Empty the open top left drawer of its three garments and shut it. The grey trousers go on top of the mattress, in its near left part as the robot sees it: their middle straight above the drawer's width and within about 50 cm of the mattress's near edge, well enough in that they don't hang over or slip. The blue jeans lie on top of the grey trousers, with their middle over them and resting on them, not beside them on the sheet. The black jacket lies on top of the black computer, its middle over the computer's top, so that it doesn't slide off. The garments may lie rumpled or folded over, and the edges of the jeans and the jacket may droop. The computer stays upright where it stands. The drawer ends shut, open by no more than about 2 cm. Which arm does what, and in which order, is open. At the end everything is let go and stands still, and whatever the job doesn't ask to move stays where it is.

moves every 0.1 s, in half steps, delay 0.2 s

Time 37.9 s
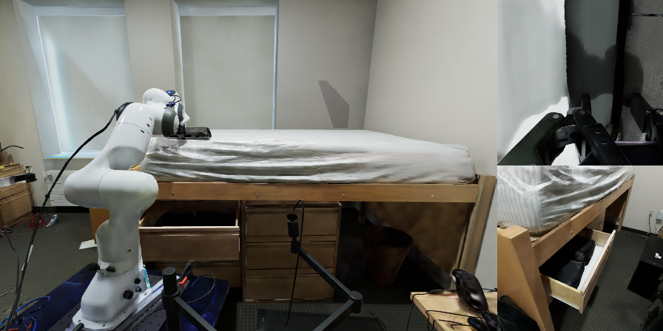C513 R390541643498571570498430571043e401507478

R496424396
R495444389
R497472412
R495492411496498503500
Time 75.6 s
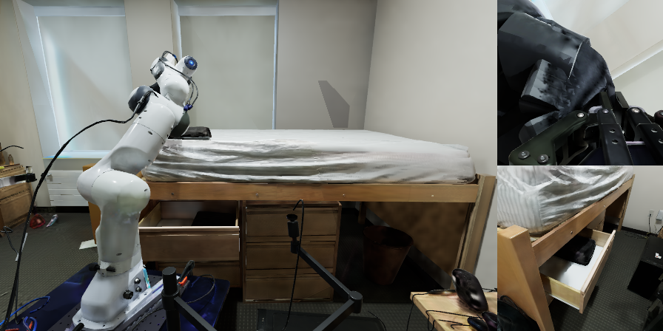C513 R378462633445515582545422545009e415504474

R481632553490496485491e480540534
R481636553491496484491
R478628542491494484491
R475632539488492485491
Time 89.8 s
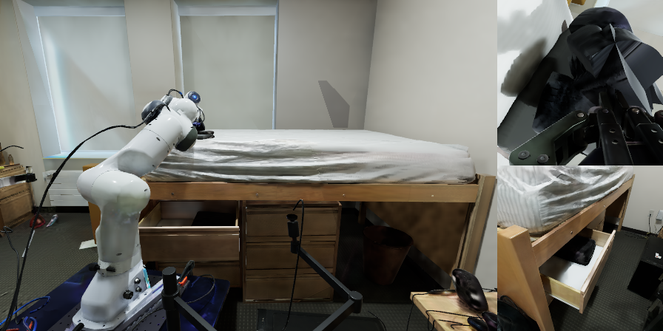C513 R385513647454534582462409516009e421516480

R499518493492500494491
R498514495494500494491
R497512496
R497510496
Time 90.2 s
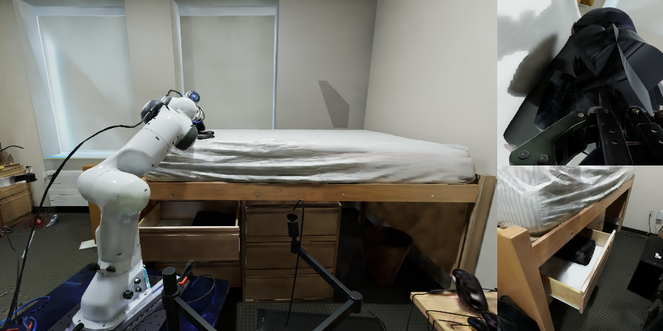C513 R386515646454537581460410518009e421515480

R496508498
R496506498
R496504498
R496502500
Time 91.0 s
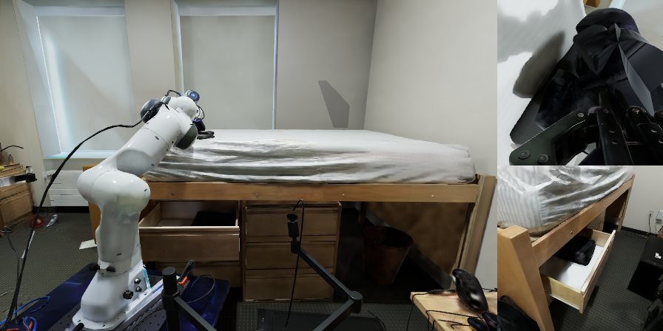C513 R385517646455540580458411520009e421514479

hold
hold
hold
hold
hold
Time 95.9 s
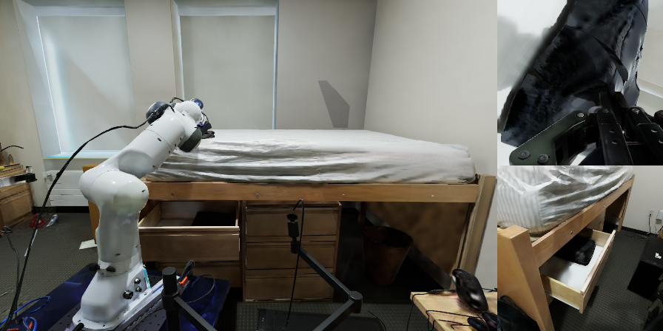C513 R391527646456540580458412521009e426517479

R496504498
R496504498
R496504498
R496504498
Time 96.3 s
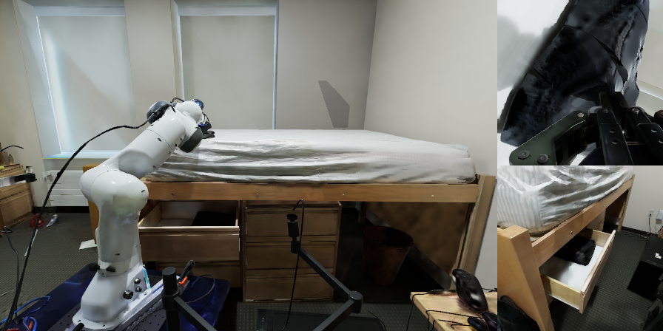C513 R391528646456540580458412520009e427517479

R498504499
hold
hold
hold
hold
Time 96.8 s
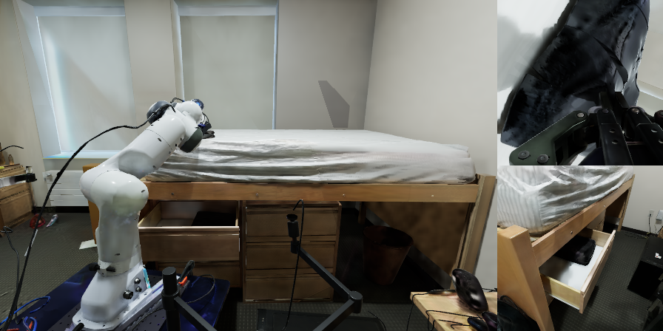C513 R391528646456540580458412520009e427517479

hold
hold
hold
R498502499497500501535
R498502499498500499535
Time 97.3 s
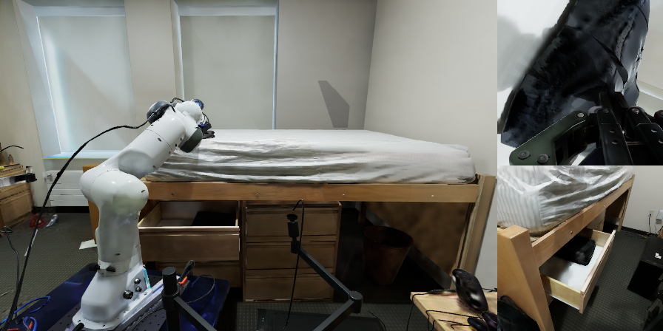C513 R391528646456540580458412520009e427517479

R498502499498500499534
R502494501500502500525
R504488502502502501516
R504486502502502501506
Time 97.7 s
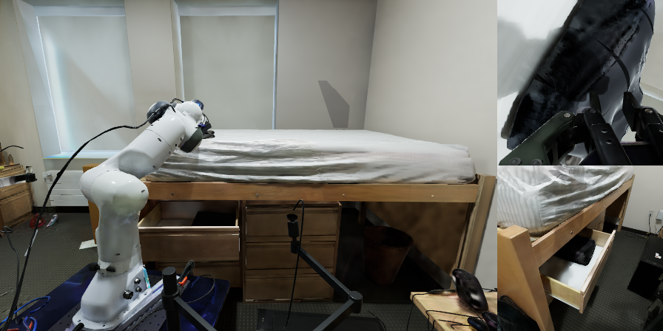C513 R390530645455541579458412521037e427517479

R504488502
R504488502
R504490502
R502492501
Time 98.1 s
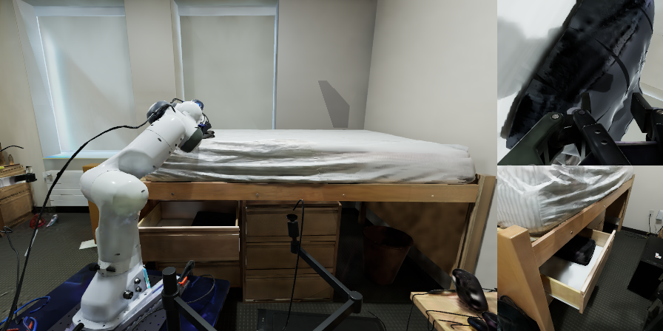C513 R390529645455541580458412521043e427516479

R501494503
hold
hold
hold
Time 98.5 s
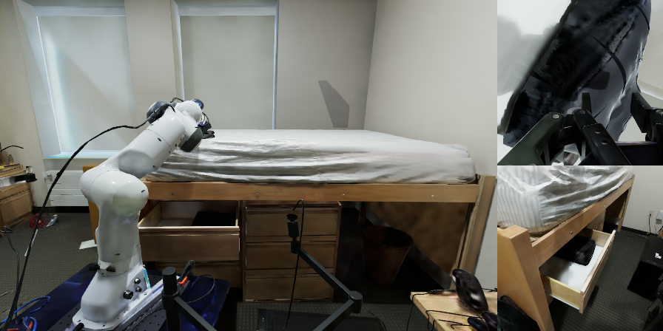C513 R391528645456540580458412521043e427516479

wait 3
R509478482
R520456463
R525432443500502500500
R527420428497502501500
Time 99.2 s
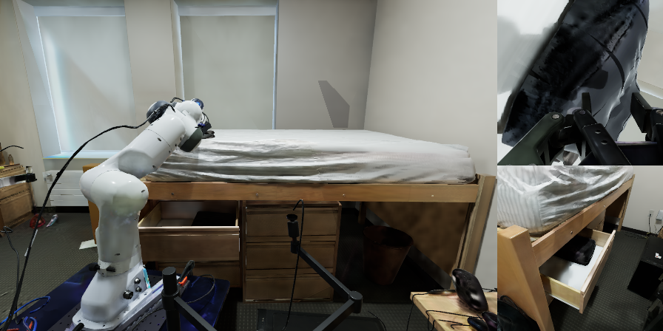C513 R392526645456540581459411521043e427514477

R513414416487514507500
R498414413480526512500
R484416410474536516500
R480418410471542516500
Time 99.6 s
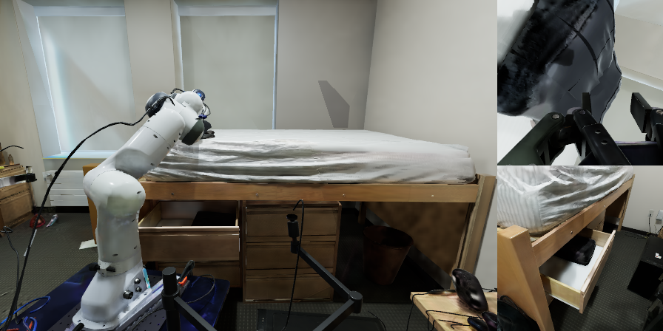C513 R396510638459538583465409524043e427505470

R484418410470544518500
R489420413467546519500
R493422415467546519500
R494424418469546520500
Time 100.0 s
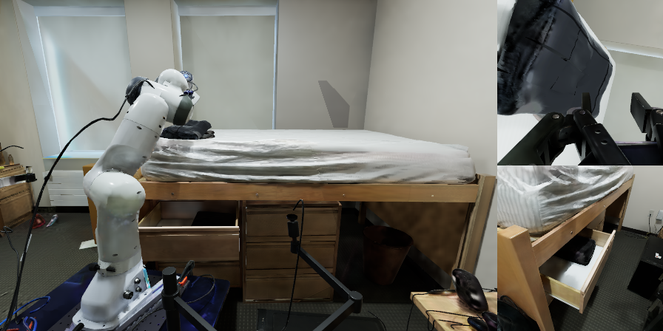C513 R392493627471543585482410540043e418492459

R498456440477534513500
R501486464484520505500
R507518488489510499500
R511536501490504497500
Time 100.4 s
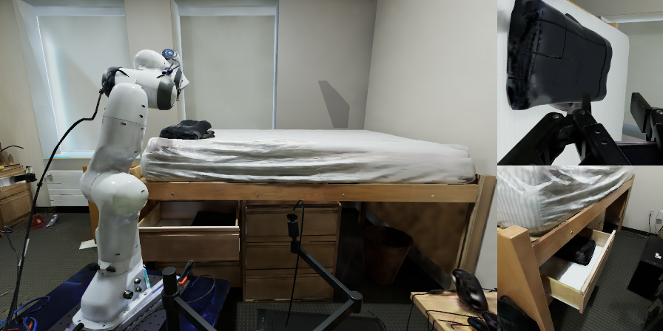C513 R390479617482549585500413550043e409484451

R508540506493500496500
R502536505493500496500
R498530504495498497500
R496518503
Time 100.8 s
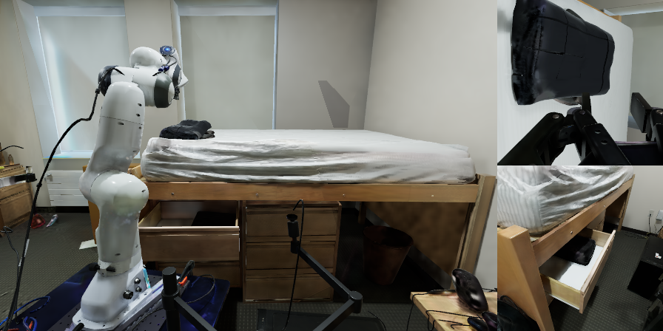C513 R391481617484551584500415552043e408484450

R493506501
R494498499
R496496498
R501496498
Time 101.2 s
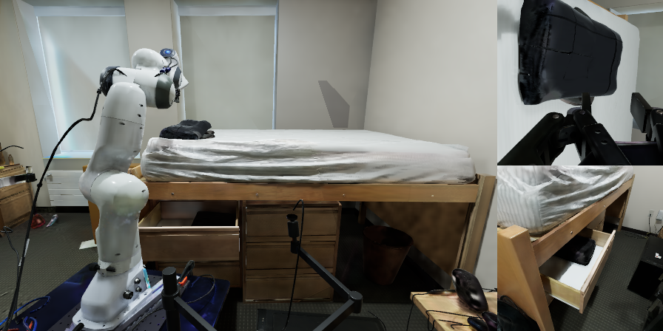C513 R391484617484553583499416553043e408484450

R505496498
R505498498
hold
hold
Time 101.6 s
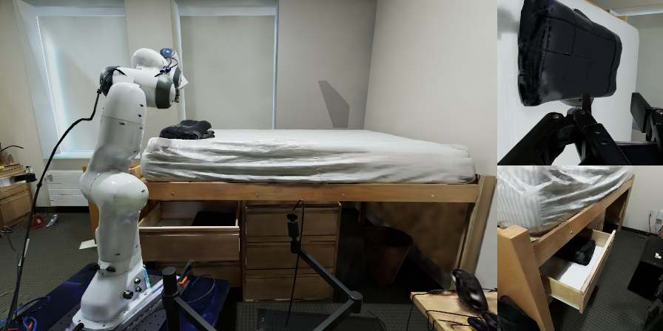C513 R391484617484553583500415553043e408484450

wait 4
R495528509497510510492
R490556519494518520492
R489562521493520521494
R485574528493526526492
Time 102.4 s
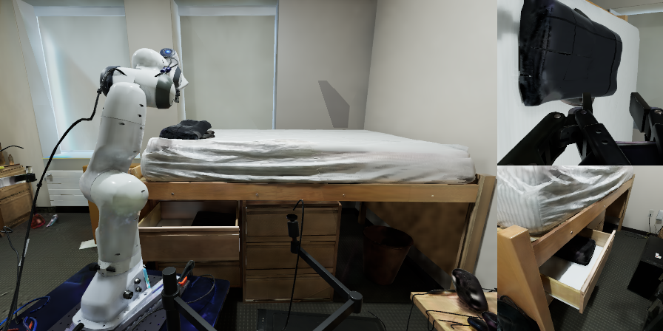C513 R391486617484554583504416555035e408484451

R482578534496530529492
R486564531498526526494
R483570532498526529491
R482574534498530530491
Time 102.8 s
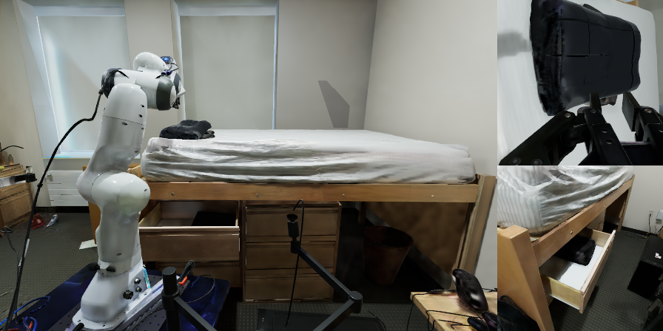C513 R389497620487557581520421558027e408486453

R487562529499526527494
R481568531498528529492
R480574533498530530492
R484562530499526527492
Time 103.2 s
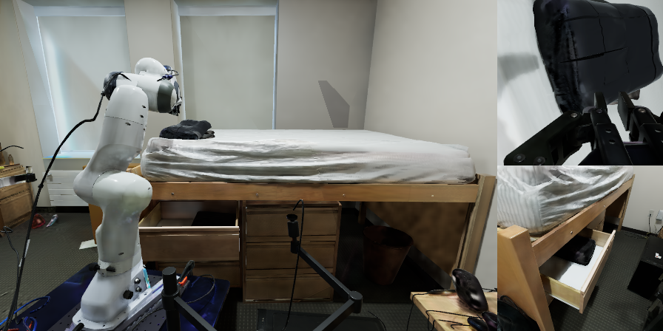C513 R387508624490559580538428558019e407488457

R480568533498526529492
R481572535498530533492
R484554530500524525492
R482560534503518520500
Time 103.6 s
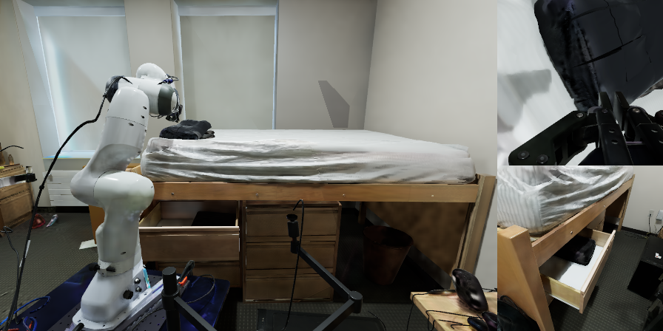C513 R385519627493561579555437554002e406490461

R482564538504514514500
R487552534506510510500
R487562538505506507490
R487566543506502506498
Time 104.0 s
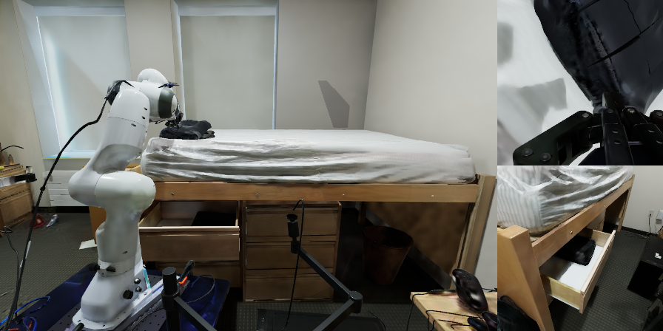C513 R384529630495563578564442551002e405493465

R488554539507502504498e480532537
R487542550507502504500e477540544
R485530558507502504500
R483510566511502506500
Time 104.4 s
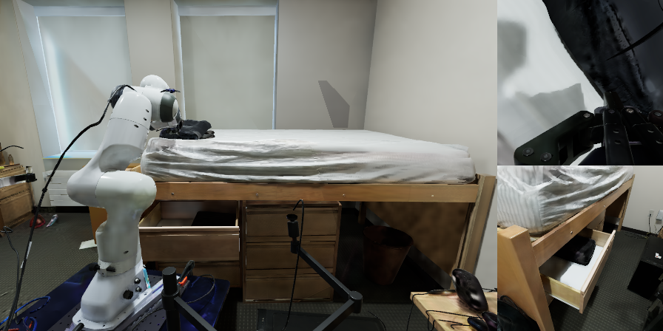C513 R385539633495563578564442551000e404497469

R486498569512502507500
R489490571513502505500
R491484572515502506500
R490486558512502504500
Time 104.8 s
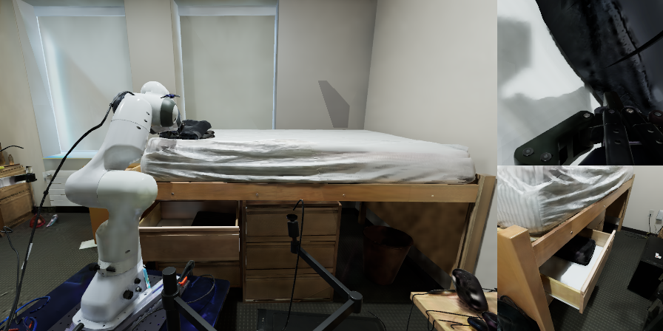C513 R385541639496561579565442549000e403502474

R491486556512502504500
R491486552512502504500
R492486550511502501500
R490488540510502503500e475542530
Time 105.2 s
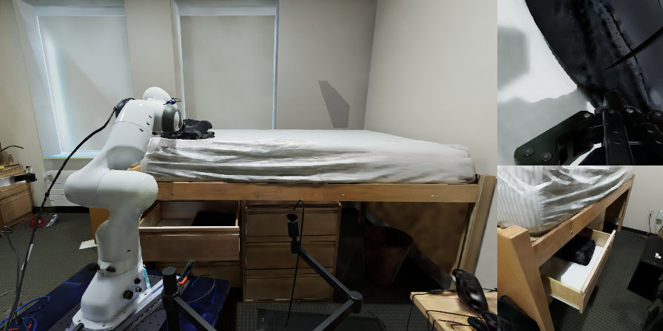C513 R385540645496558581566441546000e402507478

R489488537509502500500
R486486535509502500500
R485484537509500500500
R487486538509500500500
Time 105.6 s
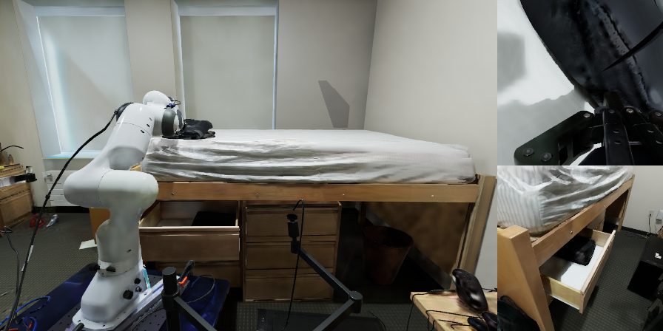C513 R386540649497557582567440544000e401511481

R488486536508500502500
R488488532508500502500
R486488527508498502500
R485490519506498501500
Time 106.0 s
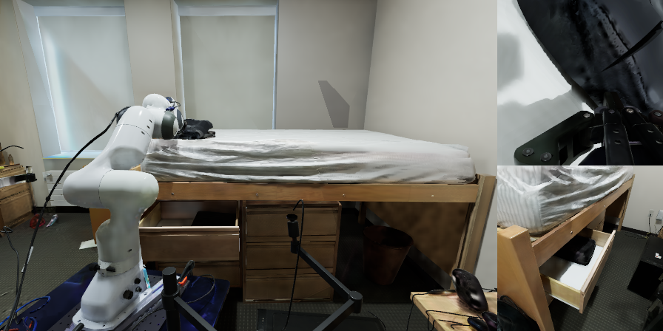C513 R386539651498556583568440542000e400514483

R484490517506498501500
R484490514504498500500
R482490513504498500500
R483492511
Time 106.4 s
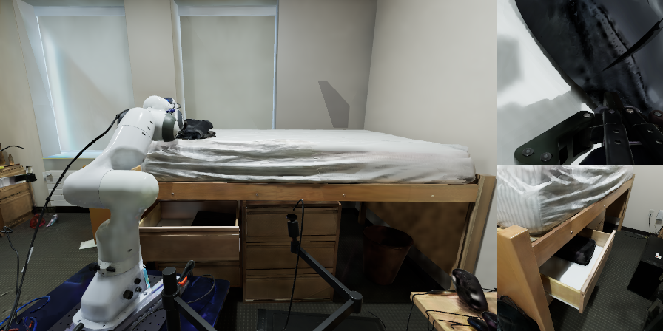C513 R386539653498555584568440541000e399516484

R489496508
R495500504
hold
R504500500
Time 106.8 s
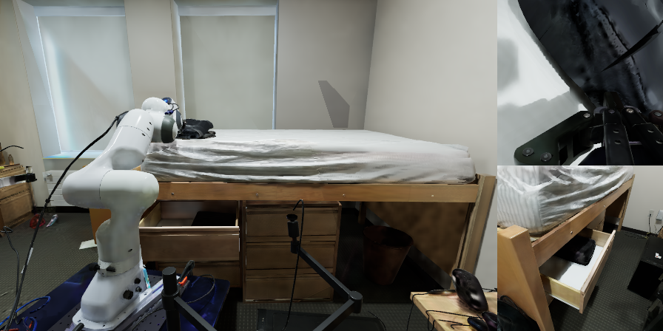C513 R383538654497554584568439541000e398518485

R505500498
R504500497
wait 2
R504488471499498497500
R506476442499496493500
R506478442499496493500
R509462419496492486514
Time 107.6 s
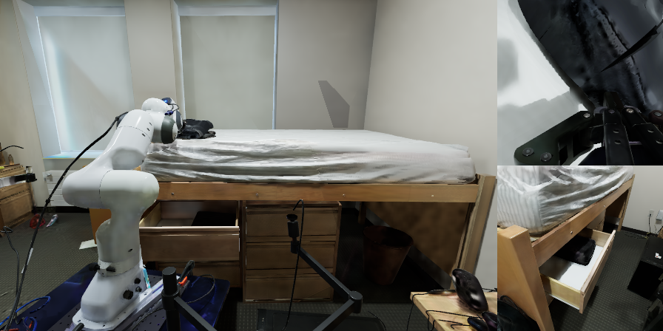C513 R384537654497553585567438541000e398516484

R509454401493486483500
R512434382492478473512
R513418369493470467500
R511408359493466462510
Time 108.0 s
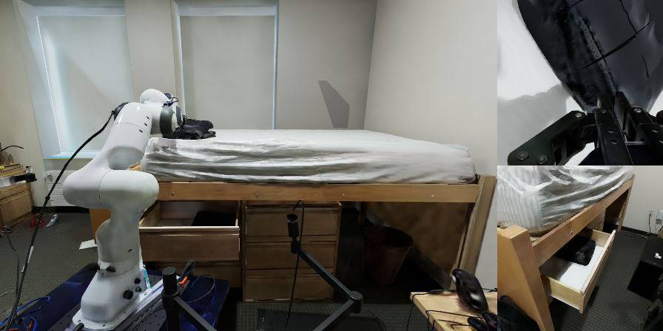C513 R387528646496552585560433543014e401506477

R509410355490464459510
R506416352488464458519
R505422353487464457510
R504424355488464455519
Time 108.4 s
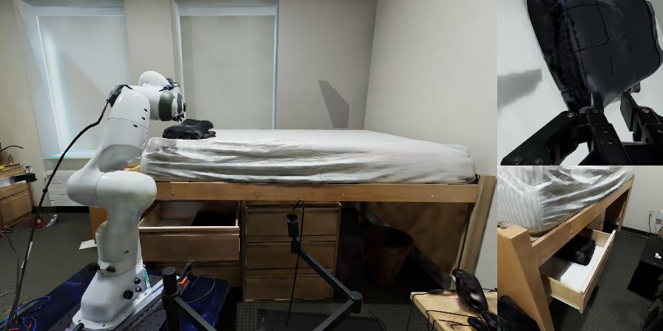C513 R391509632492552585540424551025e405492463

R507426359489464456510
R501460392491476466509
R495496423490486477500
R489526451490494485500
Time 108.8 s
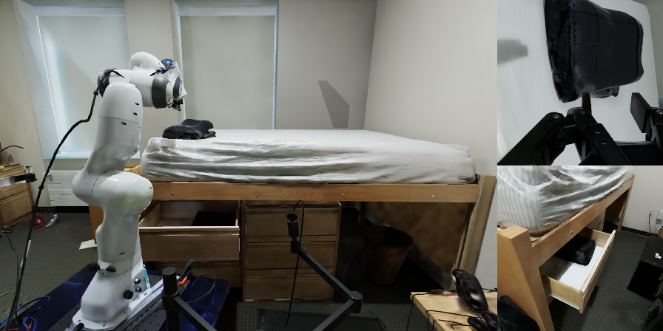C513 R394492617487554583517419556044e405484450

R486540470491496491500
R490538477492498494500
R492530477493498496500
R492520480495500497500
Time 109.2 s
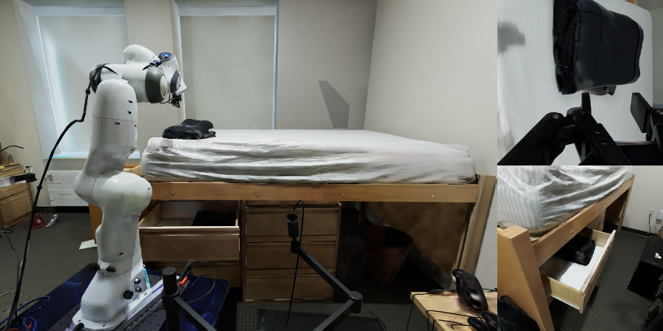C513 R393492613488557582511419558044e404481445

R493512483
R498504487
R499502493
hold
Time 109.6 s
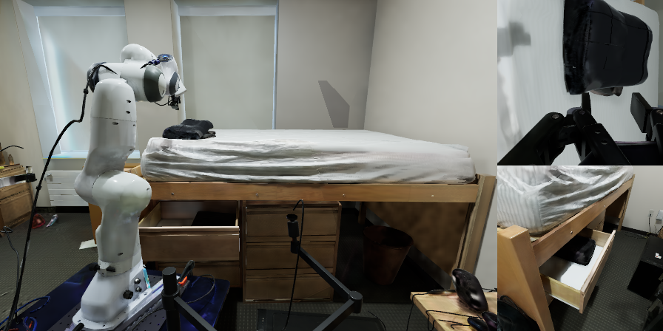C513 R392495611488558580510420559044e403480444

hold
hold
R500498504
R500498504
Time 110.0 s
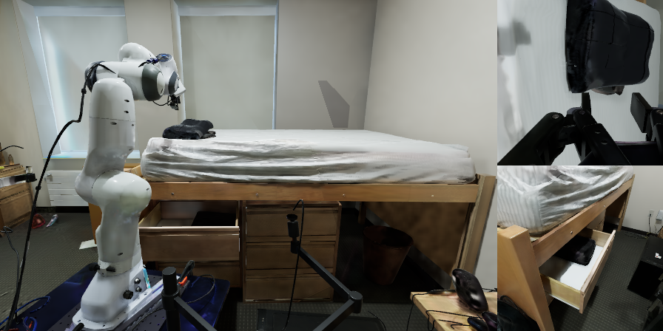C513 R392495610489559580510420560044e403480443

R498498504
R500498504
R500498504
R500498504
R500498504
R500498504
R500498504
R500498504
R500498504
R498500504
R498500504
hold
